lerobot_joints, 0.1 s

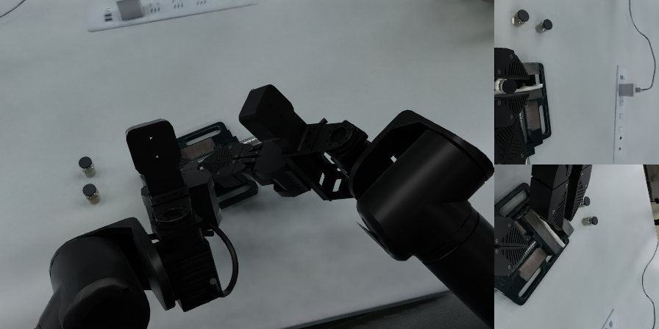R joints -24 -22 29 -103 -9 55 36, 542 -15 45, 42 62 -67, 83 -56 1, 0. L joints -26 18 -38 -109 76 43 79, 532 48 80, 70 8 -71, 10 -100 -1, 18. Camera 155 24 780, 46 -10 -88, -22 -98 0
{"right_j1.pos": -24.0, "right_j2.pos": -21.9, "right_j3.pos": 29.4, "right_j4.pos": -103.5, "right_j5.pos": -8.5, "right_j6.pos": 54.9, "right_j7.pos": 35.5, "right_grip.pos": 0, "left_j1.pos": -26.2, "left_j2.pos": 17.9, "left_j3.pos": -38.2, "left_j4.pos": -108.7, "left_j5.pos": 75.7, "left_j6.pos": 43.0, "left_j7.pos": 78.7, "left_grip.pos": 17}

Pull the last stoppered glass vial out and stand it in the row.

{"right_j1.pos": -24.0, "right_j2.pos": -21.8, "right_j3.pos": 29.6, "right_j4.pos": -103.3, "right_j5.pos": -8.4, "right_j6.pos": 55.4, "right_j7.pos": 35.4, "right_grip.pos": 0, "left_j1.pos": -27.0, "left_j2.pos": 17.7, "left_j3.pos": -37.7, "left_j4.pos": -109.4, "left_j5.pos": 76.6, "left_j6.pos": 43.6, "left_j7.pos": 79.8, "left_grip.pos": 0}
